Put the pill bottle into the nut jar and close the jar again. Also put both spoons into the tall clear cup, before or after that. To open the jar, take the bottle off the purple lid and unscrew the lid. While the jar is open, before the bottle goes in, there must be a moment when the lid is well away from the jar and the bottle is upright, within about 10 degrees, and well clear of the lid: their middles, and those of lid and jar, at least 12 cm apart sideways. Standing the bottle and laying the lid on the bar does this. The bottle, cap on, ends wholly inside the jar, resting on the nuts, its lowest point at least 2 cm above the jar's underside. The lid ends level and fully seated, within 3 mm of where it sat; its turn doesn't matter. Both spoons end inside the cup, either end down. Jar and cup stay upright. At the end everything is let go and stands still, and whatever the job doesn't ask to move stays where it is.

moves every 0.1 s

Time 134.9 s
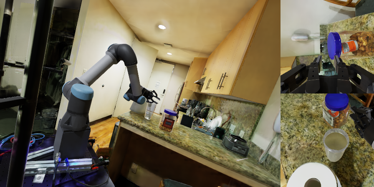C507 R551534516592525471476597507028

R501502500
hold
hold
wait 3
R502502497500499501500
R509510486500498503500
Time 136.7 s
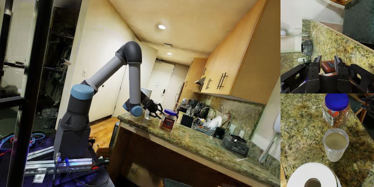C507 R561557478589544490456590496028

R492507473500494502500
R494503484500496501500
R496500492
R497499496
R498499498
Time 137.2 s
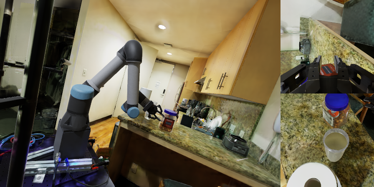C507 R559558473589545494455589494028

R498499499
R499499499
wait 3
R502501501
R507506504500497501500
R515512508500492502500
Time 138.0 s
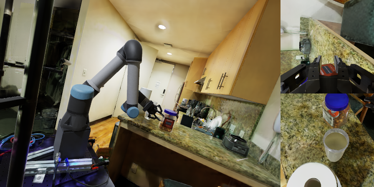C507 R559558473589545495455589494028

R524520513500487504500
R533527517501482505500
R539532519501478505500
R543536520502474505500
R543537519503472505500
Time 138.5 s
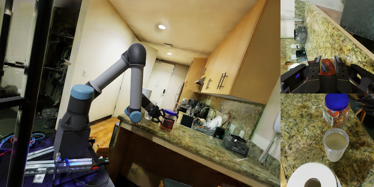C507 R569566478586549512453587486028

R542537517503470503500
R538534514504470502500
R534530510505471500500
R528526507505473499500
R523521503505476498500
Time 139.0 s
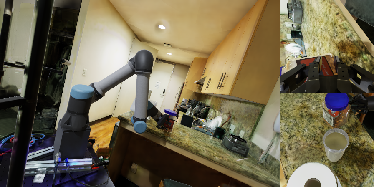C507 R579575482578549540458587475028

R517517501505481498500
R512512500504486498500
R508509499503491499500
R505506500502495500500
R503505500
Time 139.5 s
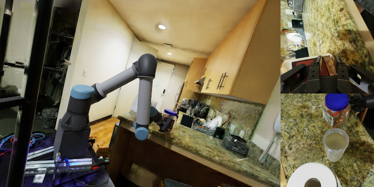C507 R583577482572545552464589473028

R502504500
R502504500
R502504500
R501503500
hold
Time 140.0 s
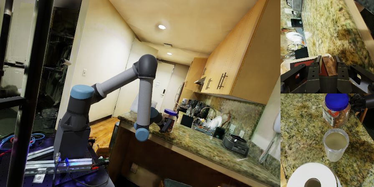C507 R583579482572545553463589473028

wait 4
R500500502
R501501504
R501501506
R501502507
R501501506
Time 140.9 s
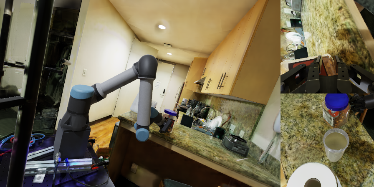C507 R584579483572546553463589473028

R501501506
R501501506
R501501506
R501501506
R501501506
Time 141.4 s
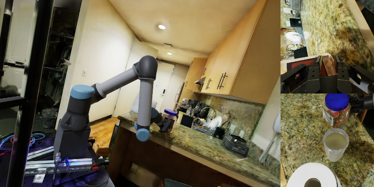C507 R584580485571546553463589473028

R501501506
R501501506
R501500505
R500500504
R500499504
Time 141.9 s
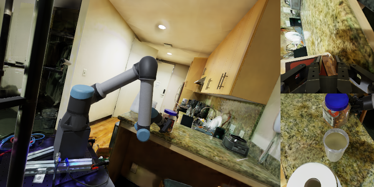C507 R584580486571546553463589473028

R499499504
R499499504
R499499504
R499499504
R499499504
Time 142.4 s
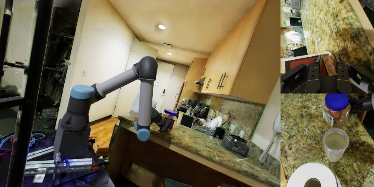C507 R584580487572546553463589473028

R499499504
R499499503
R500499503
R500499502
R500499502
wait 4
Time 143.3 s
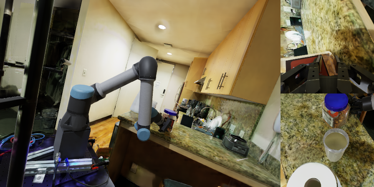C507 R584580488572546553463589473028

hold
R501497496
R502495492
R501486487
R499477482
R493462481499498500500
R487449481499496500500
R477438484499490501500
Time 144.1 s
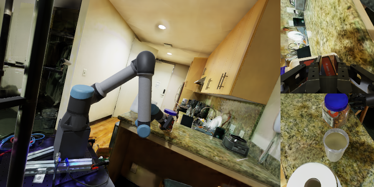C507 R583571484571545554464589472028

R469430486498485502500
R462425490498480502500
R457422492498476503500
R454421494498473503500
R464440496499479502500
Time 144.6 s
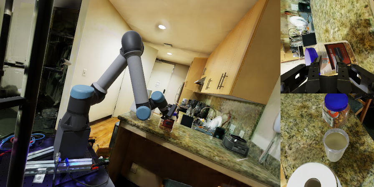C507 R573549481557549566469587463028

R463439497499478502500
R473457498499485501500
R480470498499490501500
R488482499500494501500
R494490499
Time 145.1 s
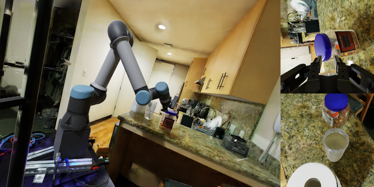C507 R565537480546550573473586457028

R497495499
R499497499
R499498498
hold
hold
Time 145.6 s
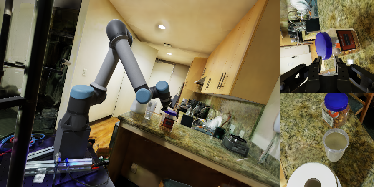C507 R565536480545550574474587457028

hold
hold
hold
hold
hold
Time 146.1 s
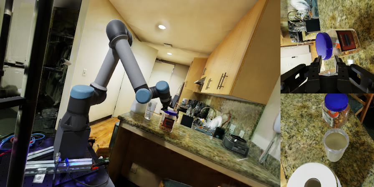C507 R565536480545550574474587458028

hold
hold
hold
hold
hold
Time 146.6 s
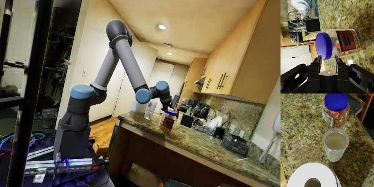C507 R565536480545550574474587458028

hold
hold
hold
hold
hold
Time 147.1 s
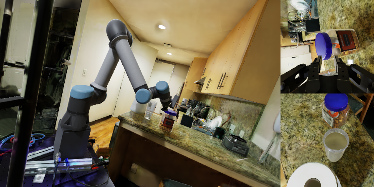C507 R565536480545550574473587458028

done
